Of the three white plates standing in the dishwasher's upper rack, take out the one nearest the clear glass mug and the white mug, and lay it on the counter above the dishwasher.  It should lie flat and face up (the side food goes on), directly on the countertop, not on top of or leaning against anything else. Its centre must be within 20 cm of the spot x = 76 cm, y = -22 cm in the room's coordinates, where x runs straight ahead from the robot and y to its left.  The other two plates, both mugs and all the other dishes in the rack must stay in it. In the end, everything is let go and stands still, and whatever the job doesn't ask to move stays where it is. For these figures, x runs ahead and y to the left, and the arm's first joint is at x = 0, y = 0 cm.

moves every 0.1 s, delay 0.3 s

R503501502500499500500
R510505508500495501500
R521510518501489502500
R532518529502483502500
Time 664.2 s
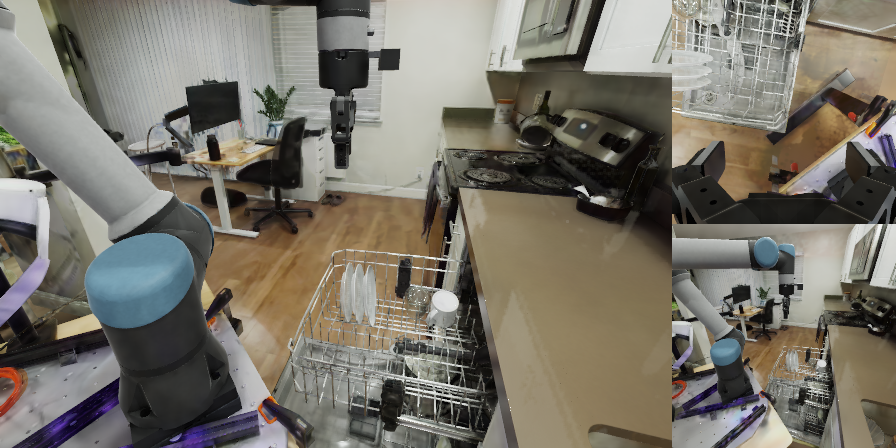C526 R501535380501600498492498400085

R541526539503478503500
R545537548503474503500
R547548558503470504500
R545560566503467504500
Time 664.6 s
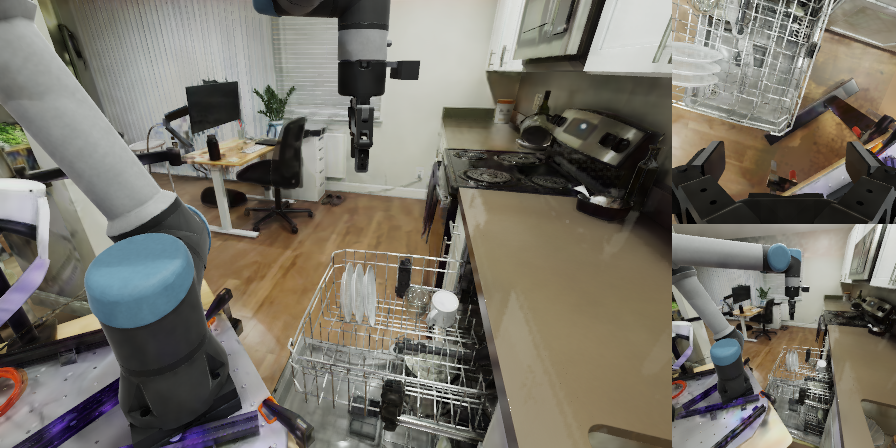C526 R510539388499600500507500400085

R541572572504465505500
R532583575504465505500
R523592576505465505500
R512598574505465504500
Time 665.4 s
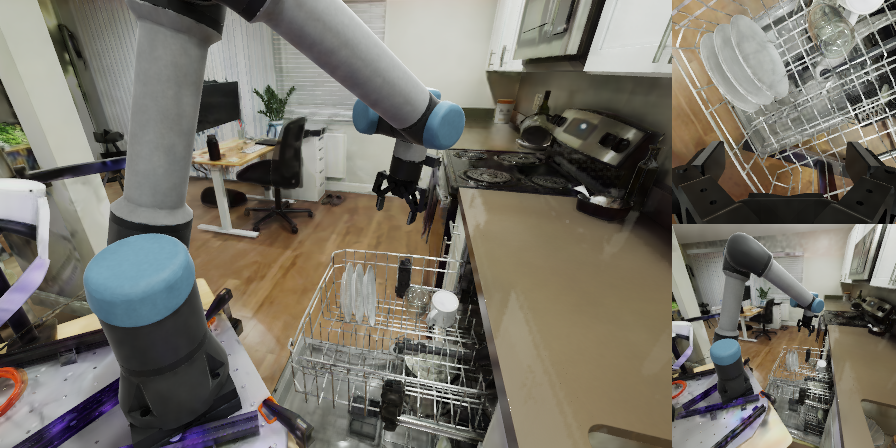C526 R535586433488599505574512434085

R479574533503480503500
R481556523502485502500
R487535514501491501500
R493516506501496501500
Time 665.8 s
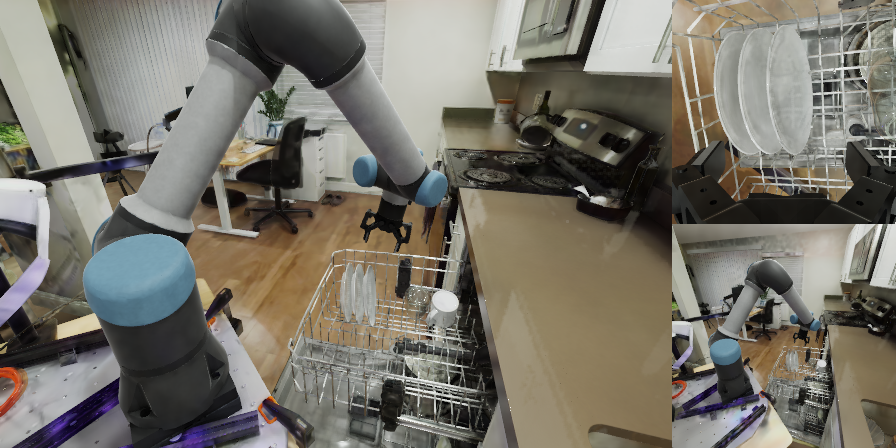C526 R530624456481598505593519470085

R497505501
R498502500
R498502499
R498502499
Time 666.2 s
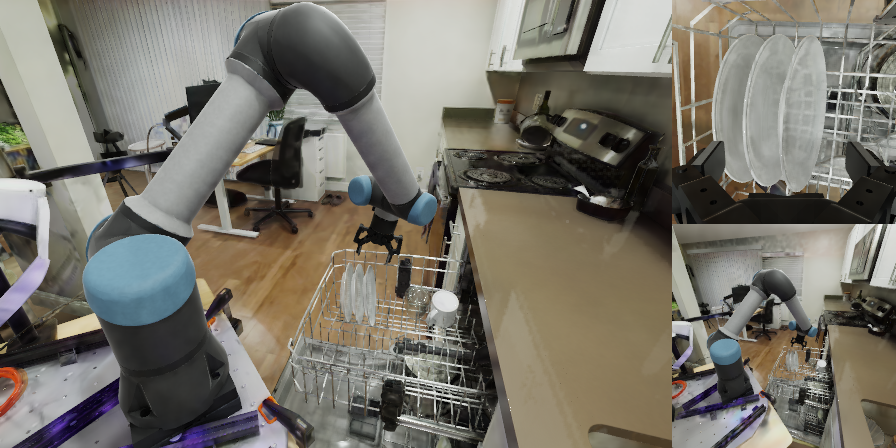C526 R526636461479598504596521480085

R498502499
R498501499
R498501499
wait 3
R498506499500500500460
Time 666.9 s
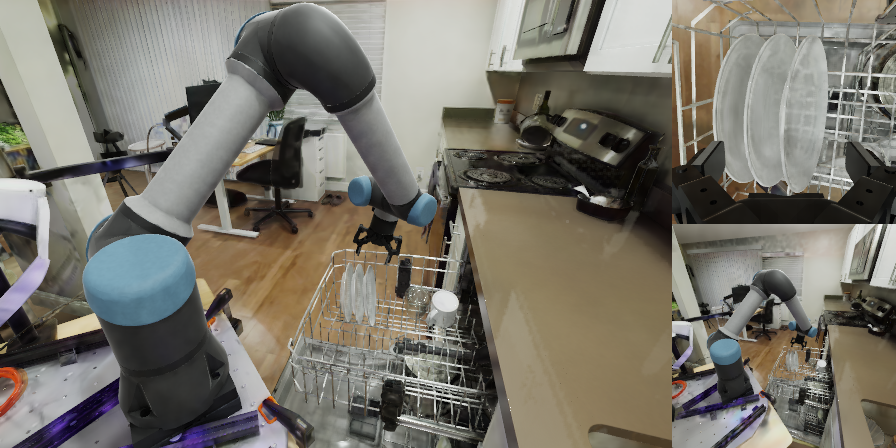C526 R526636461479598504596521480085

R496511498500500500460
R495516497500500501460
R495516497500500501460
R496515498500500501467
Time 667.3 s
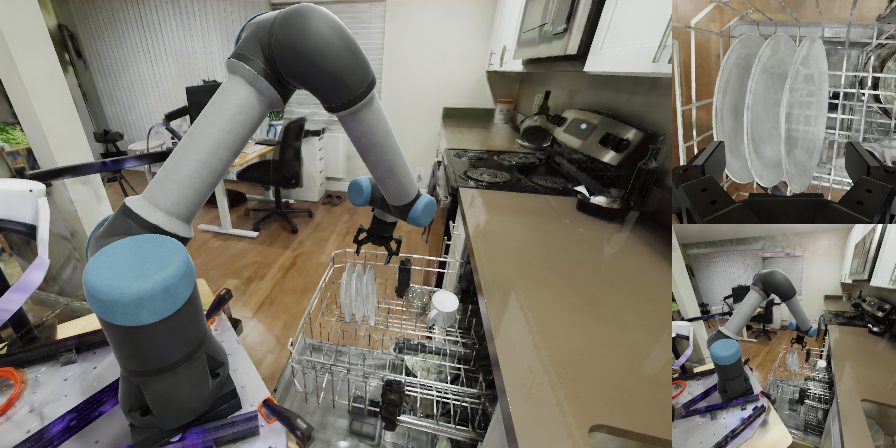C526 R526637460479598504596521480077

R496515499500500500479
R496516500500500500492
R496517500
R497517500
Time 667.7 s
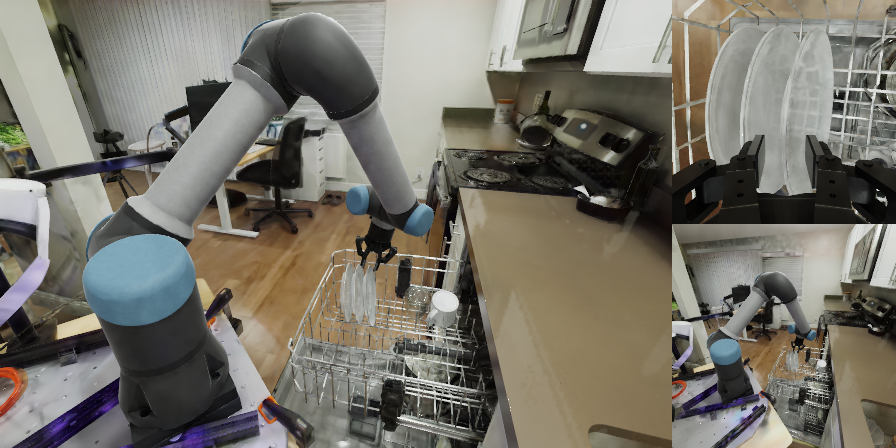C526 R524642460478598504595522480030

R498511500
R498508500
R499505501
R499504501
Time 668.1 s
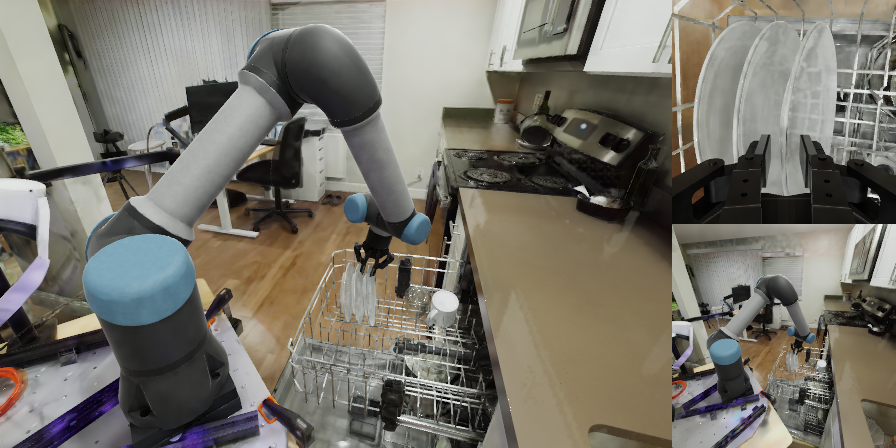C526 R523648460478597504596522481022

hold
R500499500
R501498500
R501497500
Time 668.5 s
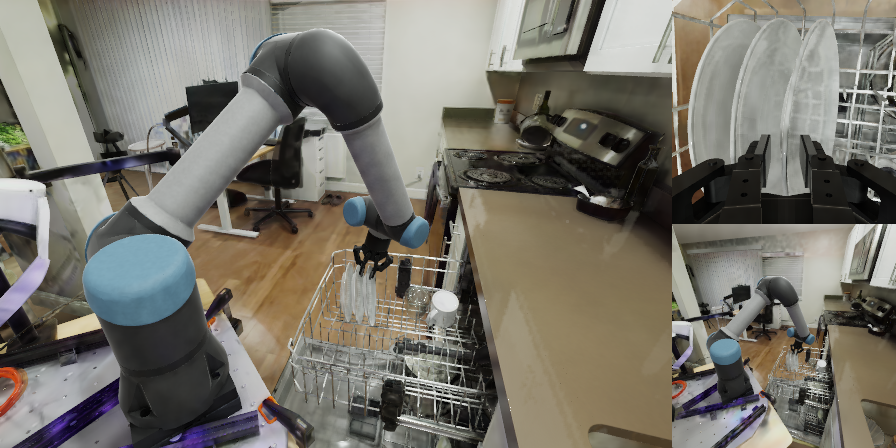C526 R522650460478597504596522480022

R501497501
R502497501500500500478
R502497501500500500478
R502497501500500499479
R501498500500500499493
R501499500500500500494
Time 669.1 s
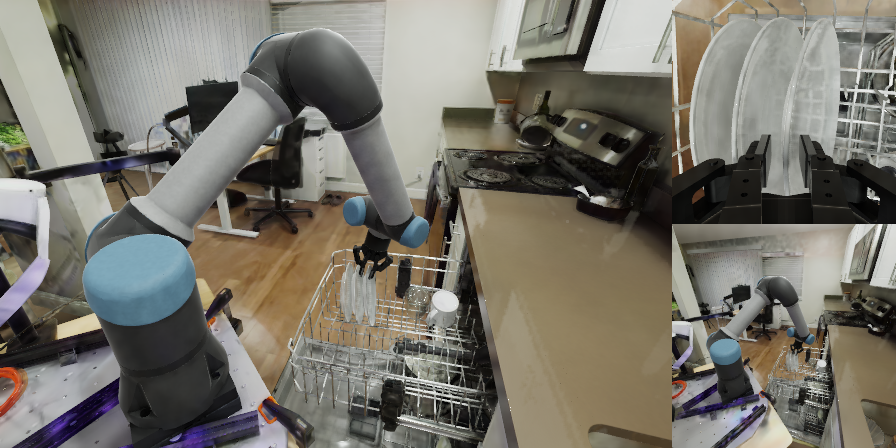C526 R522650460478597504595523480014

R500499500500500500494
R501499500500500500494
hold
hold
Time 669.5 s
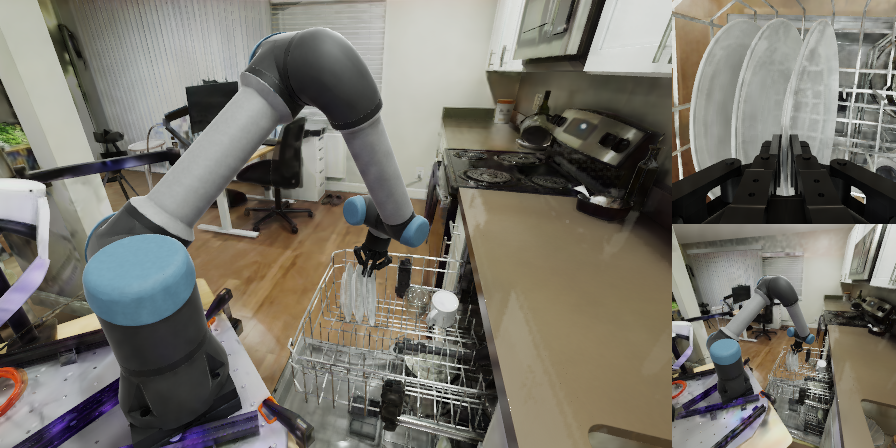C526 R522650460478597504595522480006

hold
hold
R499496501
R499493501
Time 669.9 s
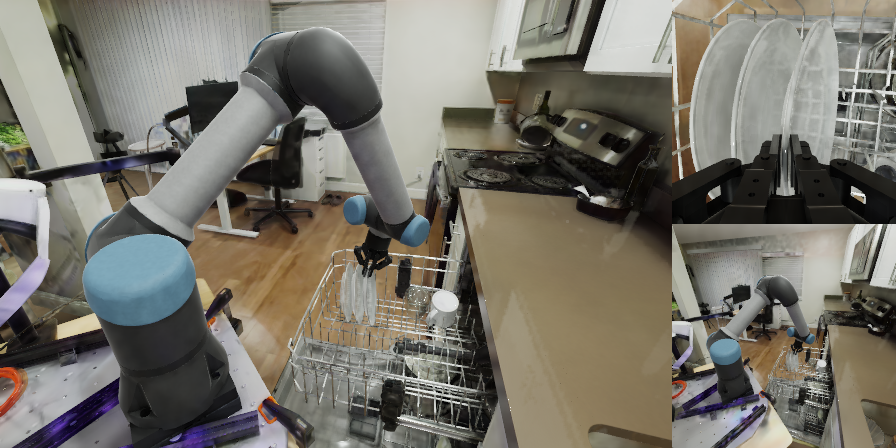C526 R522649460478598504596522480006

R499488501
R498486500
R497483500
R497483500
R497483500
R497484500
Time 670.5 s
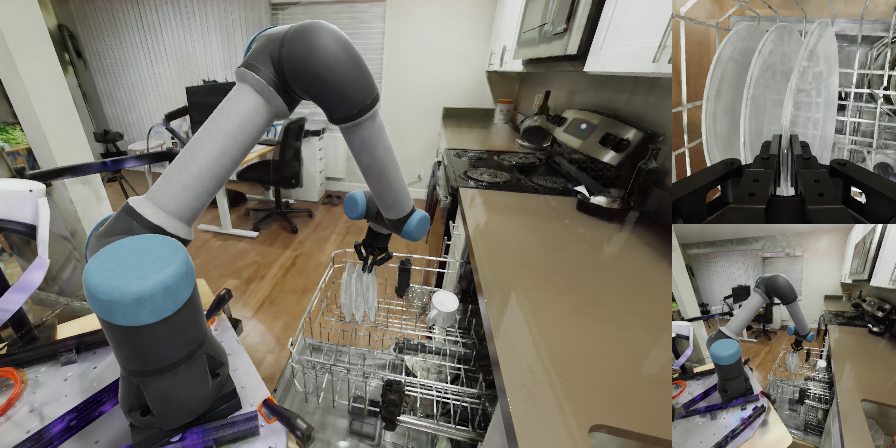C526 R522646460478598504596522480006

R497484500
R497484500
R497488500
R497488500
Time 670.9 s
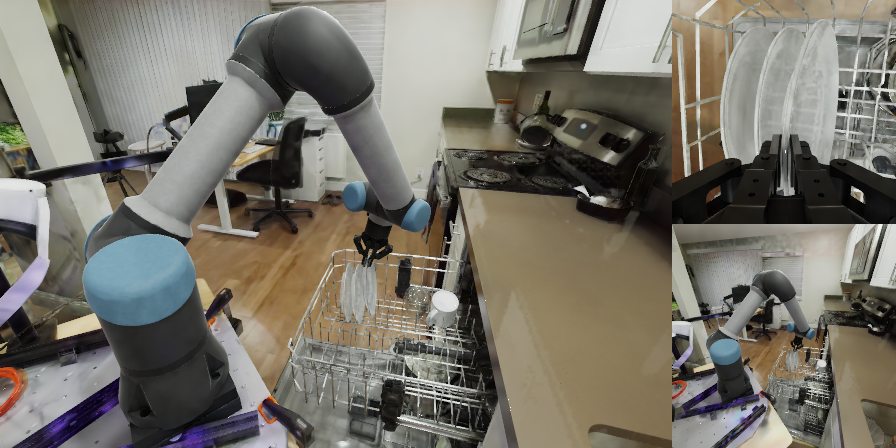C526 R522639460478598504596522480006

R497487500
R497484500
R497484500
R497484500
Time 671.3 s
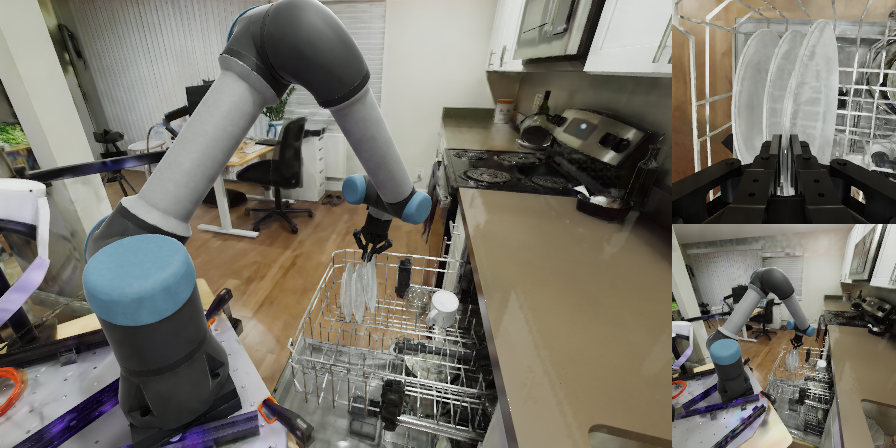C526 R522634460478598504596522480006

R496484500
R497489500
R498489499500500499494
R499488499500499497494
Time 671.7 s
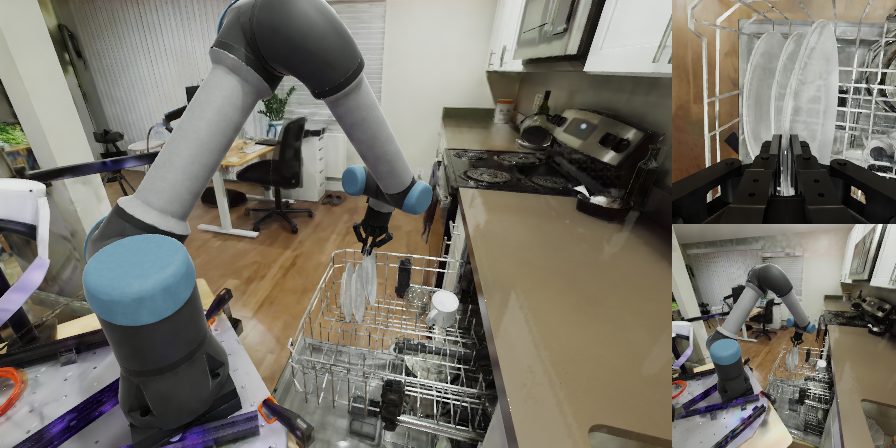C526 R521628460478598504596522480006

R500484499500498493494
R502484499500497489494
R504484499500495484494
R505484499501494482494
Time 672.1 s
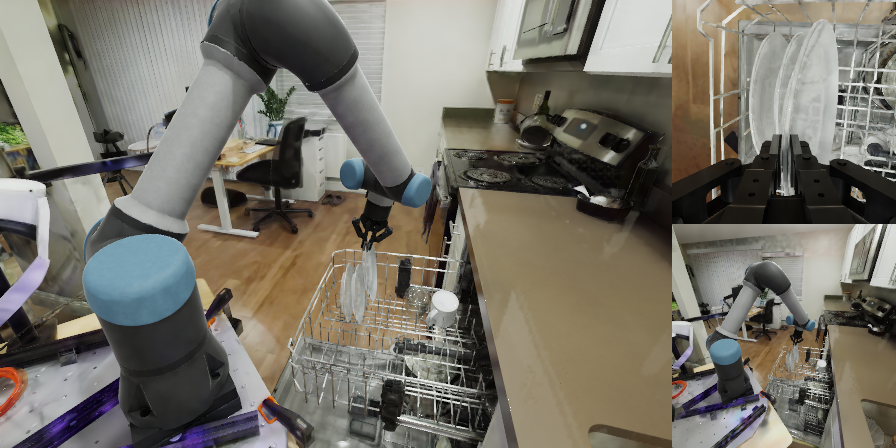C526 R521624460481598504596520481006

R505485499500493480494
R506485498500494480494
R506485498500493480494
R507485498501493480494
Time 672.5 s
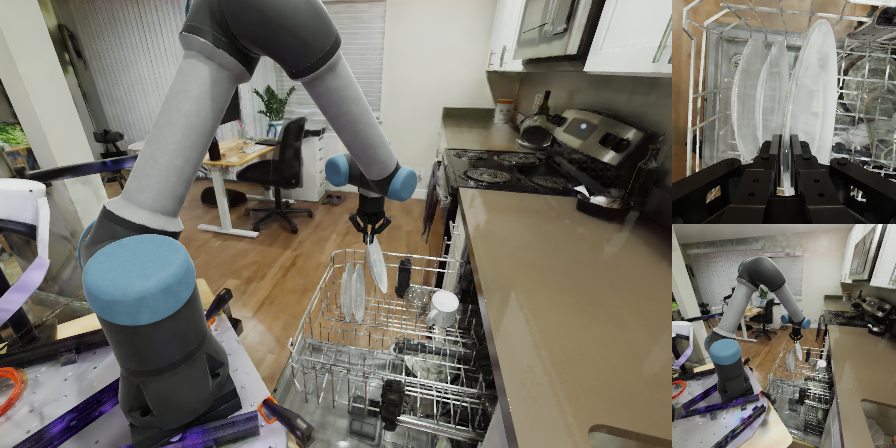C526 R523618460500600504599500487006

R507485498500493480494
R508486498500494480494
R507485498500494480494
R507486498500494480494
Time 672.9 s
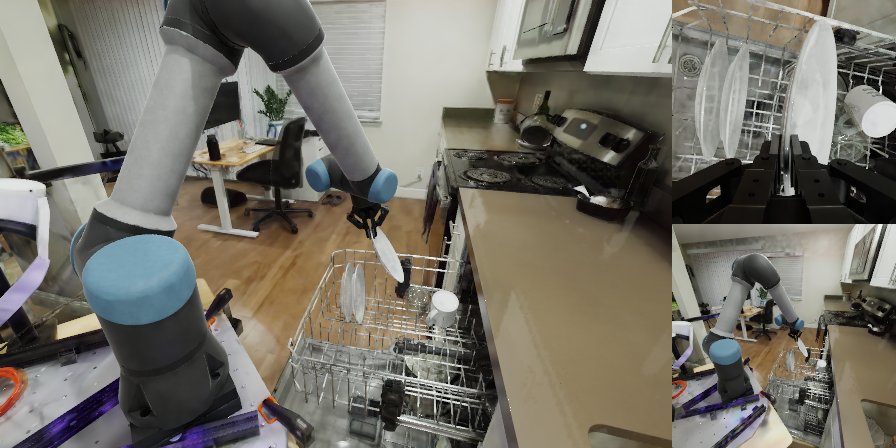C526 R525613459522597506597478494006

R507486497500493480494
R508488497500493480494
R508488497500493480494
R508489497500494481494
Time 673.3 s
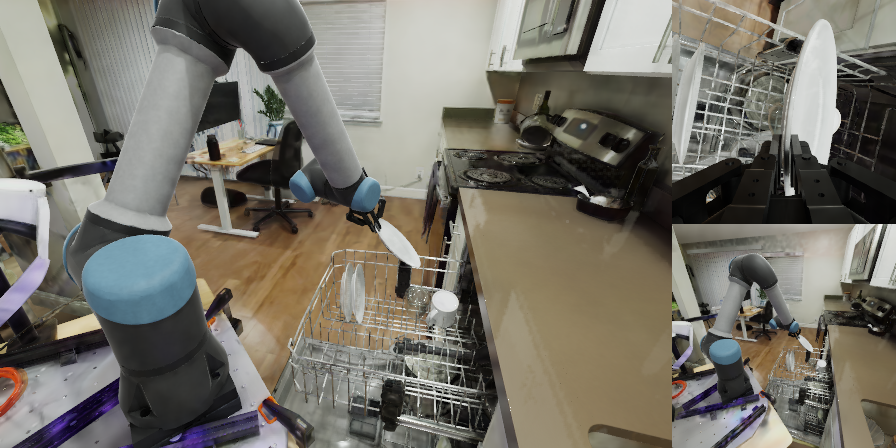C526 R529606459549587509587451502006

R508488497499494481494
R508489497499494481494
R508489497499494482494
R507490497500495484494
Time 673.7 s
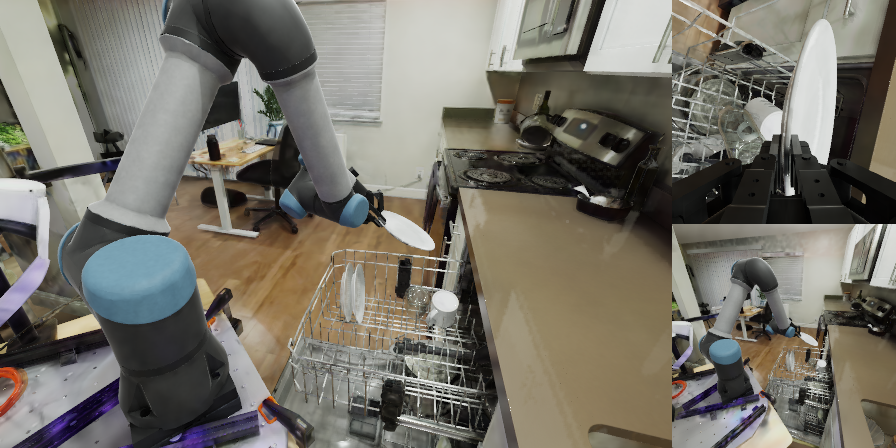C526 R532602458566573515573432508006

R504494498500497491494
R501500498499499496494
R499502499
R499502499
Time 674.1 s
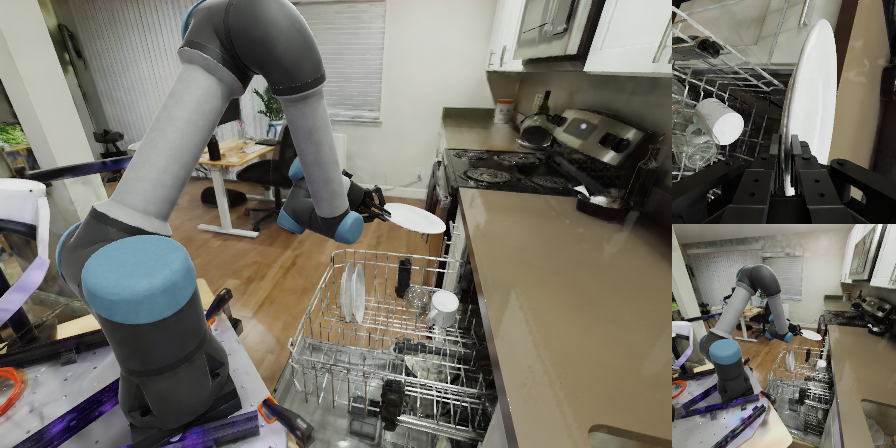C526 R535596458581555520553416512006

hold
hold
R515502492500503500494
R555504472500512498494
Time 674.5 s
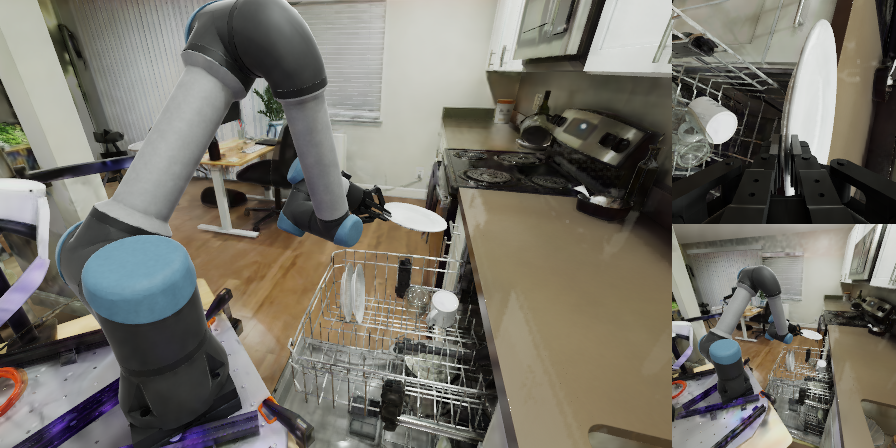C526 R536596457582553520552415513006

R602507441500523495494
R633509409499531493495
R590507432499521496495
R582507423499520496495
R573507420499520496495
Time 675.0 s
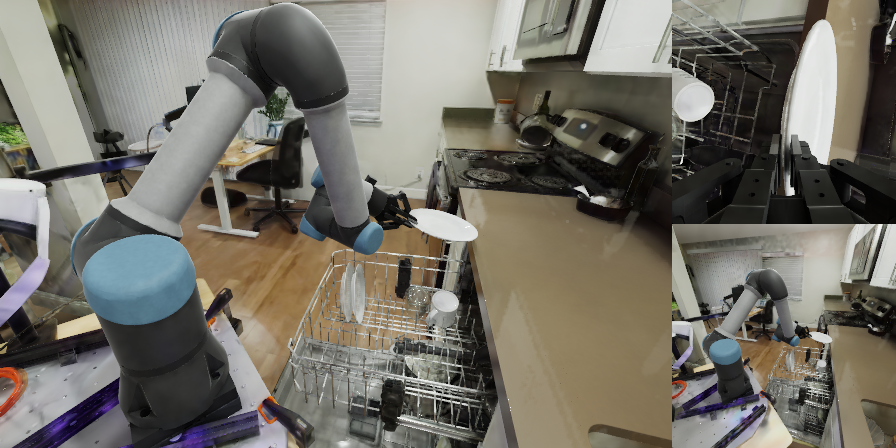C526 R553597448585551510551414506006

R573507416498521496495
R532503459499510498495
R508501489
hold
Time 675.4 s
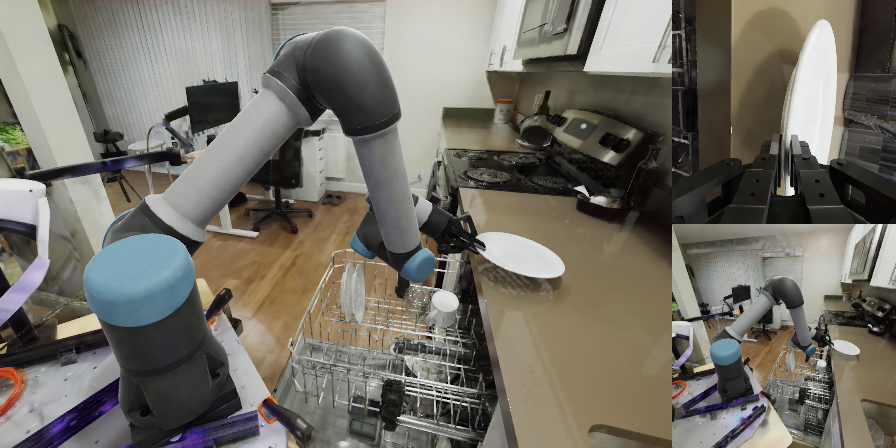C526 R592600414587545480544411492006

hold
hold
hold
hold
